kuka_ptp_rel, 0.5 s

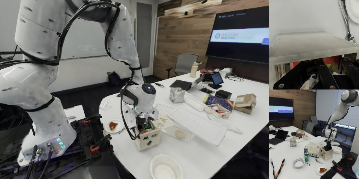R joints -20 30 8 -141 45 163 -47, 419 -67 106, 1 28 -96, 18 94 28, 29. Camera 126 -511 649, 46 77 -44, 86 -52 0

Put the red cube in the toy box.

PTP_REL {A1 0.26, A2 0.00, A3 -0.19, A4 -0.01, A5 0.36, A6 -0.04, A7 -0.28}
GRIP(0.0)
